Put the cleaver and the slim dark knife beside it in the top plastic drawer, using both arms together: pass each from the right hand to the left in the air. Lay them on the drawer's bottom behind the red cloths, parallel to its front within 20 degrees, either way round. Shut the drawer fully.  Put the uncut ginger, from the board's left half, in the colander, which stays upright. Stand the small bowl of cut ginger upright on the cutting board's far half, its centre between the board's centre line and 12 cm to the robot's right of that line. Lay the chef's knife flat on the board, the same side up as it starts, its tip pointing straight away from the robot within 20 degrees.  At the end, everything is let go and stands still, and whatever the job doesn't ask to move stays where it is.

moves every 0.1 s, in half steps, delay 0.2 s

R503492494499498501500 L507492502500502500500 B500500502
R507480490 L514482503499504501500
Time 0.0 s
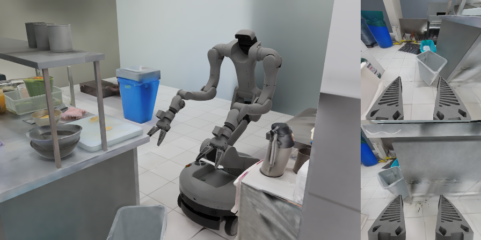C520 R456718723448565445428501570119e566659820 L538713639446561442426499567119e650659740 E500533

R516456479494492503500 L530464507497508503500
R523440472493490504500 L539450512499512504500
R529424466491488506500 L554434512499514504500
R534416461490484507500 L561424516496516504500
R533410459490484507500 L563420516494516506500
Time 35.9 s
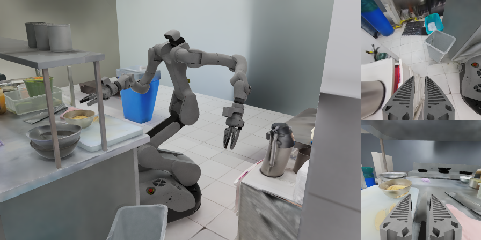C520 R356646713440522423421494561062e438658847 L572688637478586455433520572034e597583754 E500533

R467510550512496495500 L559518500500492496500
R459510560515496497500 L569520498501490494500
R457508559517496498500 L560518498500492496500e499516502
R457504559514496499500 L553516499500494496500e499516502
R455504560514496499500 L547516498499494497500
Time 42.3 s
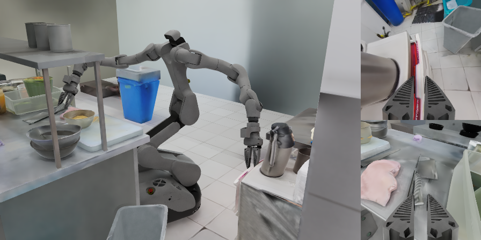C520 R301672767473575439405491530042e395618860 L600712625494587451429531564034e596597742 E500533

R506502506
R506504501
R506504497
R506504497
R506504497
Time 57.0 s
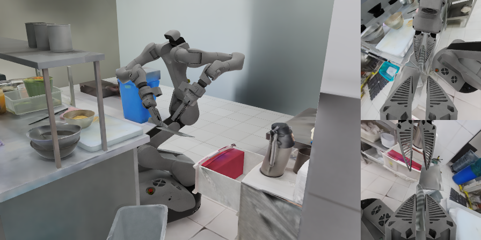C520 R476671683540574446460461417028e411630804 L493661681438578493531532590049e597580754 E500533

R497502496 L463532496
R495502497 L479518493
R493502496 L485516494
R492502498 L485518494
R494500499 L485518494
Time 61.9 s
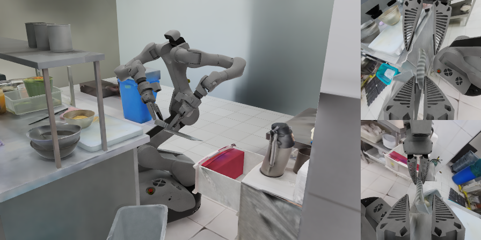C520 R469662688540572444457460419079e408629808 L491675674437577490526533591029e597586746 E500533

R446494526496516486500 L541498479507476504490
R436494523491518482500 L543496478509472505490
R442500524493518483500 L542498477507474504490
R444502525495518484500 L541498479507474504490
R440496525492518480500 L544496476507472504490
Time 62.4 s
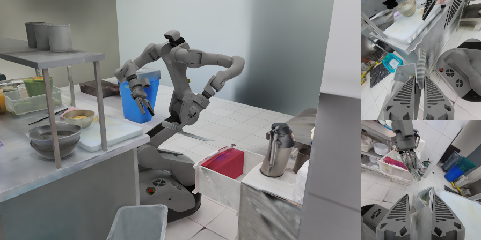C520 R454658694540563434441463428079e406635825 L502674669438576481505528596029e597585755 E500533

R445500523493518483500 L541498479507474504490
R446504526493518483500 L543500478507474504490e493512530
R441498526492518480500 L552502473509472505490e491514529
R447502524495518484500 L544502476508474506490
R448502522495518484500 L547506475506474506490
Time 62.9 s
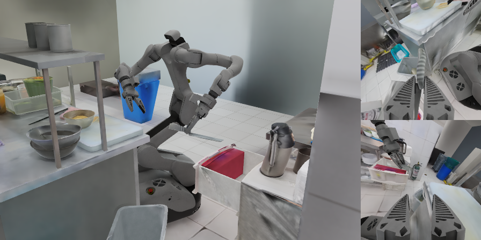C520 R437655700537550422423470443079e411643842 L516675661443576470480522595029e595586763 E500533

R446496521492518480500 L554508470506474506490
R446502521494518481500 L557508469506474506490
R445506523495518484500 L557510469506474506490
R443502522494518486500 L557512469506474506490
R442502524494518486500 L560512468506474506490
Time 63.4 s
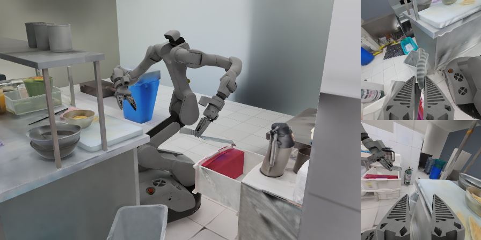C520 R424652704532541414413478457079e417646853 L529677654448576462460517590029e594588766 E500533

R465506515497512489500 L534506482504484505490
R464508517497514492500 L535506480505484503490
R446498521496520491500 L546508472506480506490
R441500526496522491500 L558512467506476506490
R468504517498514495500 L534508479504484505490
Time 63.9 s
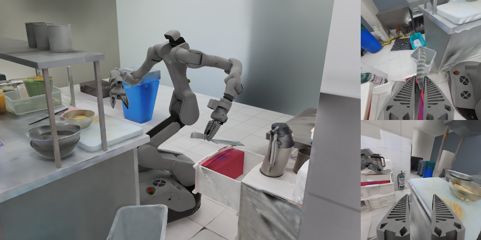C520 R408651710520533408405486474079e424649861 L545680647454577456442512581029e594591766 E500533

R468504517499514497500e527510512 L533508481504484505490
R447498524497520496500e532512517 L546510472506478506490
R442504528497524494500 L558512467506476506490
R468506517498516495500 L529506479504486505490
R467506519500516496500 L529508479504486505490
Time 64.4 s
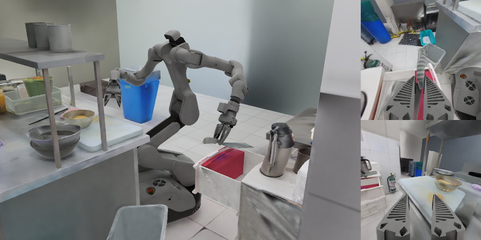C520 R396650715507530405401488489079e429650866 L557683641460578452430508571029e594594763 E500533

R446498526498522495500 L544514473504480505490
R439502529498524495500 L555518468504476505490
R439502529497526494500 L539528473503480506490
R439500529497526494500 L531538476504486505490
R442502528497524494500 L526544480504488505490
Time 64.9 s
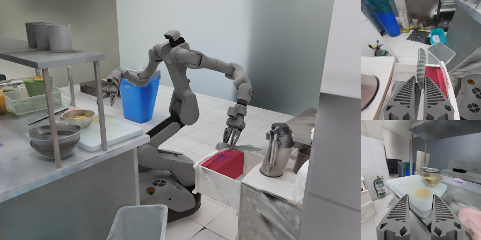C520 R382650722489528405401491508079e436652868 L569687634467579448419505558029e595597759 E500533

R441502530498524495500 L521554482501492503490
R439502529498526495500 L512564486502496501490
R439500529496526495500 L506566485
R467500516497514496500 L500536487
R468502517500510496500 L499536488498498499490
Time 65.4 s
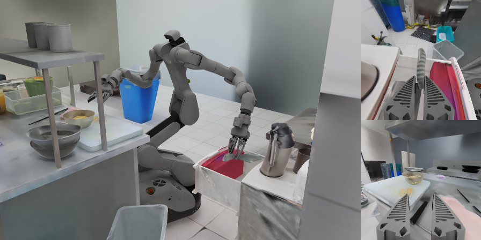C520 R365649730469526409405496532079e442655868 L575704631470580449415502553029e593605754 E500533

R448498527499514497500 L502556488
R434498531499518497500 L501570489501500498490
R455502521499512497500 L500542487
R457502522502508496500 L501540485501500498490
R443502531504508497500 L508558481503500495490
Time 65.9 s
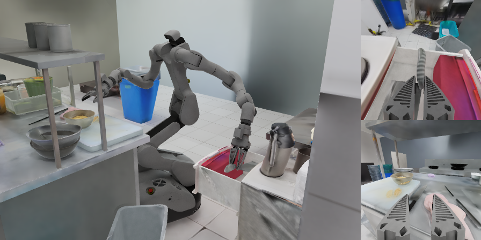C520 R355650736460527412409499541079e442655866 L577716629472581449415504552029e592611749 E500533

R434502535503506499500 L507566479503500495490
R455500521 L500540482
R455498521503502499500e479494493 L503538481502500496490
R443500531504502497500e470490493 L512552477504500493490
R432502539505504498500 L512560473506500494490
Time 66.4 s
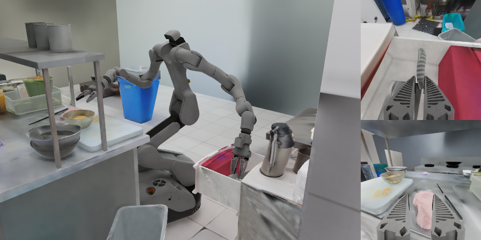C520 R343651743458530414410500544079e438654866 L580730626476584451415506552029e590616741 E500533

R452502527 L507538479503500495490
R453500525503502499500 L503532481503500495490
R440500532503502499500 L505540482505500496490
R433498537504502500500 L506542480505500496490
R452496527 L502528483
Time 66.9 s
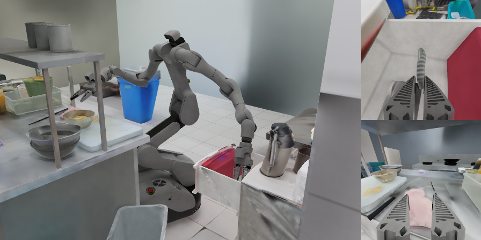C520 R328653752457534416411501546079e430650866 L585743622482587455415510552029e586620731 E500533

R457494522502502501500 L498518487503500499490
R459496521503502499500 L496514491503500499490
R463496519 L495512493
R470498514 L496512495501500498490
R476500512502502501500 L494510494
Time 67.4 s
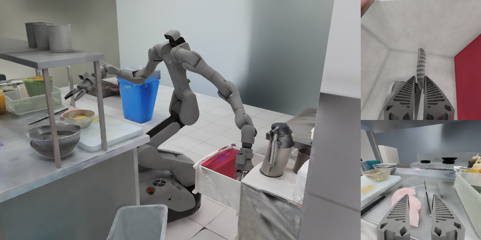C520 R320653757457536417411501546079e425647867 L586748620484589457415510552029e583622725 E500533

R482498509 L496506495
R486498506 L495504497
R486500506 L495502497
R486500504 L495500497
R486500504502500501500 L495500497
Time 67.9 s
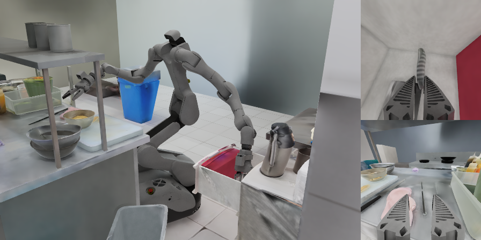C520 R316653759456537418412501547079e423646867 L586750620485589457415511552029e582622723 E500533

R489498503 L495500497
R488498505 L495502497502500501490
R492500502 L496502498
R494498499
R496498498
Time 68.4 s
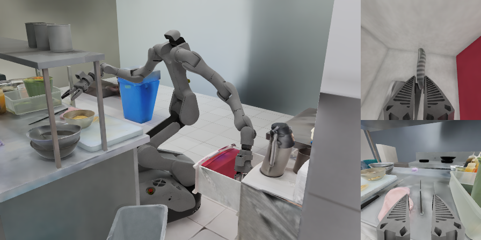C520 R314653761456537418412500547079e422645867 L585750619485589457415510552029e582623723 E500533

hold
hold
hold
hold
hold
hold
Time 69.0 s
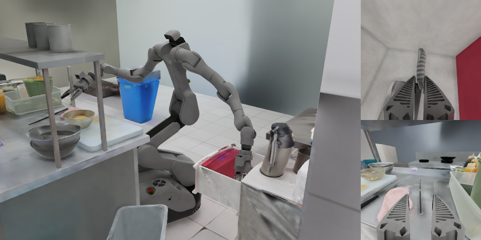C520 R313653760456537418412500547079e421645866 L585750620485589457415510552029e582623723 E500533

hold
R497510494503500499460 L500500500500500500515
R491518486505498498460 L500500500500500500515
R484532475506498497469 L500500500500500500514
R478544468506498497493
R478548465505498498500 L499494502
R478548465504498497500 L499490502
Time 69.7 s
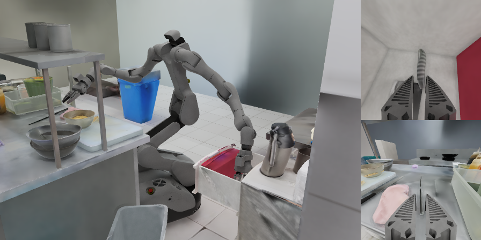C520 R311663755459543420411499545027e418644862 L585750620485589457415510552041e583622723 E500533

R483536473 L498468504
R487522482 L496448507
R494514490 L493436512
R498508495 L493434517499500502500
R500502496 L495440518
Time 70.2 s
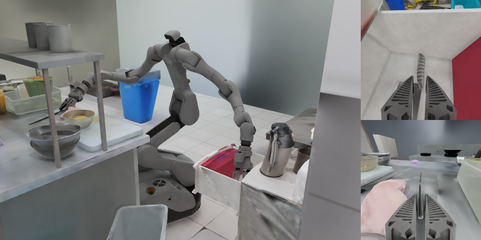C520 R308671750460544420411500545027e416644857 L583740620484589457415510552042e585619727 E500533

L500466513
L498472512
L493466510500500504500
L494468511
L496474512
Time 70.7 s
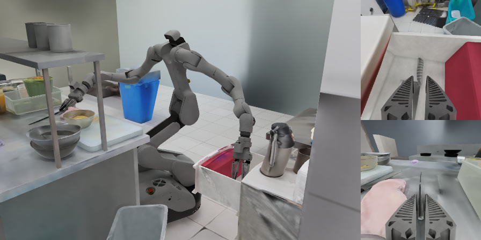C520 R308671750460544420411500545027e416644856 L582729622483588457415509552042e589614733 E500533

L495478509
L497484505
L497488505
L497488505
L497488505
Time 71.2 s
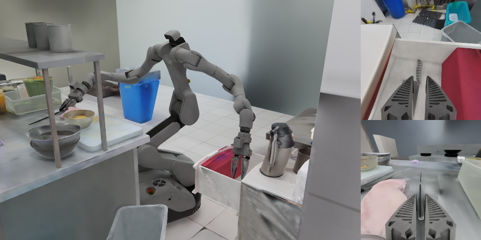C520 R308671750460544420410500545027e416644856 L581725624483588457415509552042e591612736 E500533

L495488504
L496488503499498502500
L498488504
L500494504
hold
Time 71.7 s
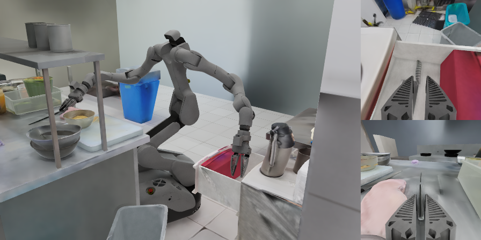C520 R308671750460544420410500545027e416644856 L580722624482588456415509552042e591611737 E500533

hold
hold
R500502500500500500472
R500502500500500500472
R500500500500500500491
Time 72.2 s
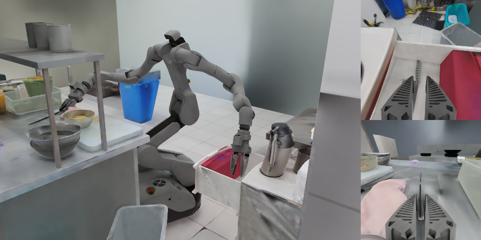C520 R308671750460544420410500545009e416645857 L580722625482588456415509552042e591611738 E500533

R500500500500500500491
R500500500500500500491
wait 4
R504492502496500503491 L497492501499500502492
R505482503493500505491 L496484503501500503492
R517466502485500508491 L493470510501502503500
R526456502479498509491 L489458512
R549456497477496510491 L486446518500500504500
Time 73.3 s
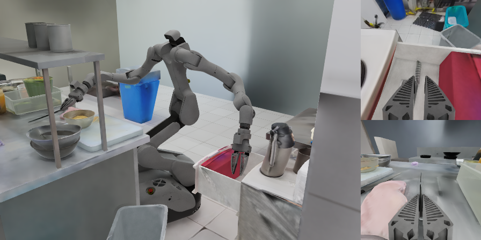C520 R308666750458538418411499545009e419646858 L580718625481588456415507552034e592609740 E500533

R567456493477496510491 L484440521499500506500
R576472488481496506491 L484448521
R577484487487494502491 L483458520501502503500
R571486486492494502491 L483464518
R569486485492496502491 L483468520504500502500
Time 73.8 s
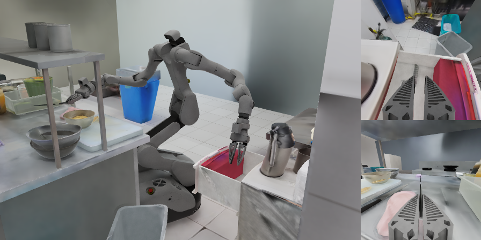C520 R324655748459519411409499542009e433652864 L575703629477586455415505552034e594604746 E500533

R572488484493496501491 L477468522
R576488484493494501491 L475468521501500503500
R549492492496496500491 L486480513
R548492491496496500491 L485484515502504501500
R561488487495496502491 L476476519502506501500
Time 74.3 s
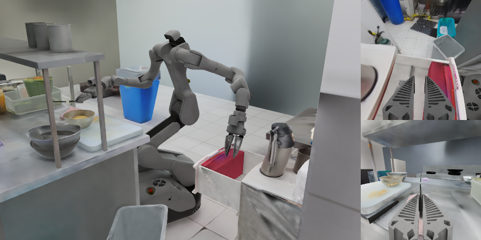C520 R338653744462514409408499539009e442655867 L571696633476587456415503552034e595601750 E500533

R573486482494494503491 L471472521499506502500
R549494489495496502491 L481484515
R548498487497492501491 L480488517499508502500
R563496479499488502491 L471484521497514501500
R575494474498486504491e525504504 L465478522496518500500
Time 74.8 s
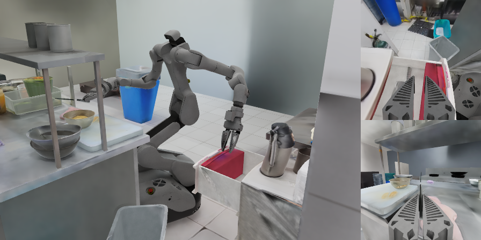C520 R352650740466510406406499534009e449656870 L564690638472586457418502558034e595598754 E500533

R549498485499492502491e520504501 L479488514497512501500
R548500482499488502491 L482492513497512501500
R562502472503480504491 L472488519496518500500
R569504468503478504491 L467484523494522499500
R537498481501488503491 L482492513496512498500
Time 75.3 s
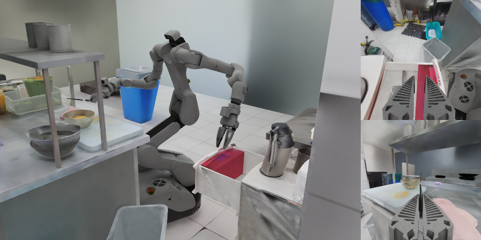C520 R366650734477509403403497523009e451656870 L557687642465584459426503567034e595595757 E500533

R538498479503486504491 L482492513496512498500
R556502471503478506491 L472488519494518499500
R562502467503474506491 L467484523494522499500
R535498480503486504491 L483490516496514498500
R534498479503486504491 L481492515496514498500
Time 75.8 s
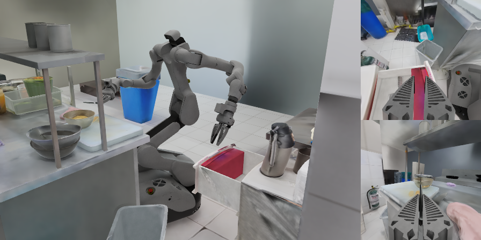C520 R380651727494511401400493505009e447655870 L549683647459582461438506578034e595592761 E500533

R556502471504478505491 L472488519494518499500
R560502468503476506491 L465486522493522501500
R533500481503486504491 L481492515496514500500
R534498479503486504491 L481492515496512498500
R556504471504478505491 L471488521496518500500
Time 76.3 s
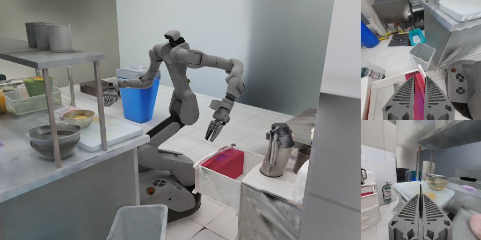C520 R391652721508513401401490491009e441655867 L542680651453580463448509585034e595589763 E500533

R560502468503476506491 L465486524494522499500
R531498480503486504491 L482492513496514498500
R534496479503486504491 L479492514496514500500
R555504473504480505491 L472488519494518499500
R561500466503476506491 L465486524494522499500
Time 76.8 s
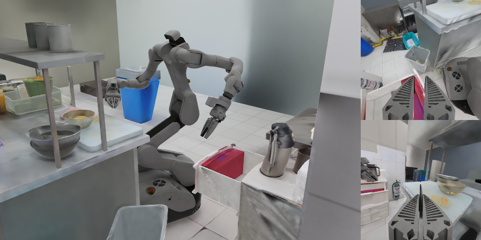C520 R404653714524517404404488474009e435654862 L535677655448579467460512591034e595588764 E500533

R532496478500486504491 L480492517496514498500
R531498480502488505491 L480492517496514500500
R554508474504480509491 L471488521496518500500
R562506469504478509491 L465486524494522499500e504478493
R531496480502488505491 L479492514496514498500e504474493
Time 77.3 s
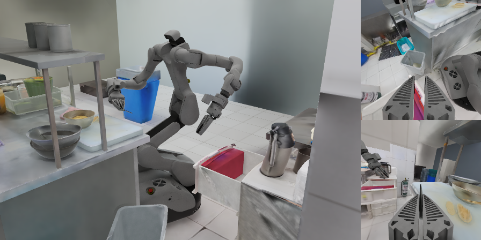C520 R418656708539522411411484457009e430654855 L528673660443577472474515595034e595586765 E500533

R534500482502488508491 L478492516496514500500
R553514476505482512491 L466486521495520502500
R562512472504480514491 L462486525494522499500
R532502483502488508491 L481492515496514498500
R533502484502488508491 L481492515496514500500e503482490
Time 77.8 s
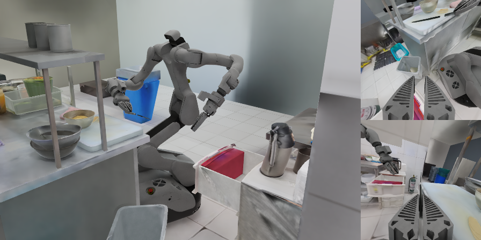C520 R432659701550530418421478443009e425653846 L519669665439576478489520597034e595583763 E500533

R552514478504484514491 L472488519494518499500e504480488
R562512472503480515491 L464484526494522499500
R534502482502488508491 L475490516497514501500
R533502481502488508491 L478492516496514500500
R552514478504484514491 L469488520494520499500
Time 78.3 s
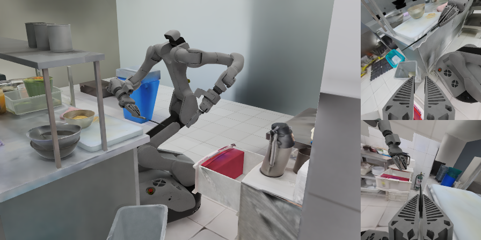C520 R444662696556537426431473433009e422651837 L513666670436575483502524597034e596580761 E500533

R562512472506480514491 L463484523494522499500e504486480
R534502482503488508491 L479492514496514500500e504486484
R534502479502488510491 L478492516496514500500
R553514476504484514491e480476453 L466488521496518500500
R563508470504480514491e477468440 L460486524495522502500
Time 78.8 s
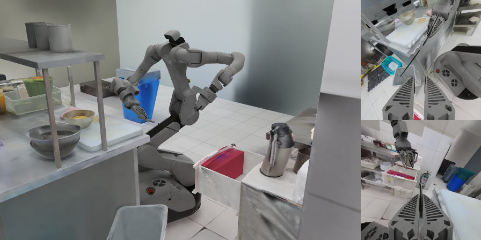C520 R457667691562547436444469423009e420648827 L506663674434574489516528595034e597579758 E500533

R527498478503490508491 L476494515497514501500
R533500481502488510491 L474504511496512500500
R552516478504482514491 L462512512496514500500
R557508474504482514491 L457512513496514500500e503502468
R546502477502486510491e491466448 L456524506496510500500e504508463
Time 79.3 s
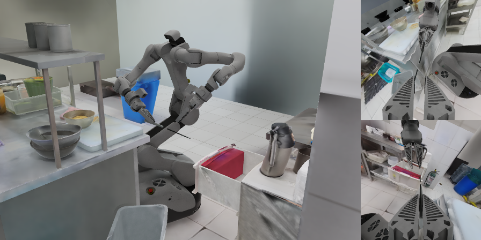C520 R469670685564555447459467415009e417642815 L497663678432573496527531591034e597580753 E500533

R536502483503488508491e489468460 L459536505498506499500
R523498483501490507491 L463532501
R519496490500494504491 L478520499
R511498497 L483518498
R504500500 L481520497
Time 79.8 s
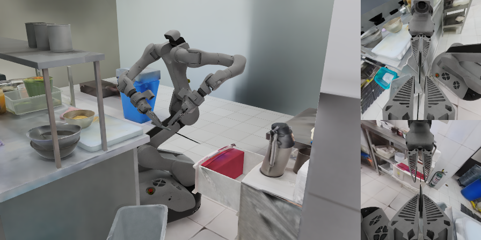C520 R476672682565560453468466412009e417637806 L489669679432573498530531590034e598583746 E500533

R504500500e486486497 L483518498
R504500500502498501491e484482496 L486514497
R495496497 L488512496
L492512498
R505498503 L495508497
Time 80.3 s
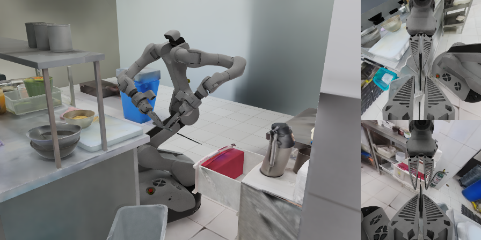C520 R477672681564561454468466411009e416635805 L485673679432573498530531590034e597585743 E500533

R505498503 L495506497
R505498503 L495508497
R504498502e490492502 L495510497
Re487490502 L495510497
R493498496 L497508496
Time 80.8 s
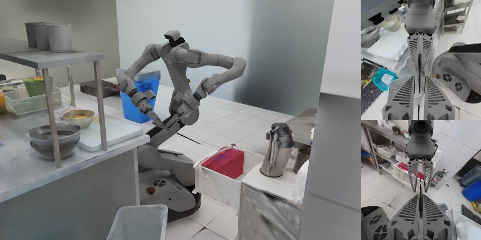C520 R478672682565561455469467411009e415635805 L484674679432573498530531590034e597586741 E500533

L500504496
L502504496
L502504496
L502502496
L502502496
hold
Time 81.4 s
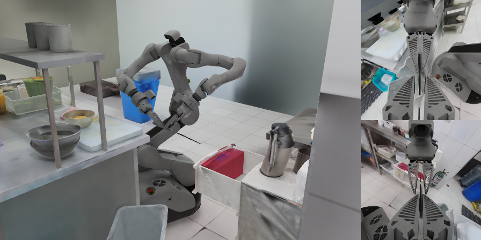C520 R477672682565561454469467411009e414634805 L483675679432573498531531590034e597587741 E500533

hold
hold
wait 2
L500500500498502499466
L500500500498502499466
L499500502500500500487
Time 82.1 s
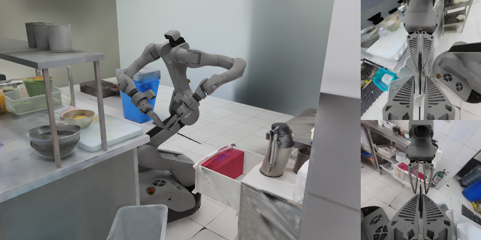C520 R477672681565561454469467411009e414633805 L483675679432573497531532590011e597587741 E500533

L500500500500500500492
L500500500500500500492
L500500500500500500492
L500500500
L500500500
L500500500
hold
R500500500500500500540
R500500500500500500540
R500500500500500500540
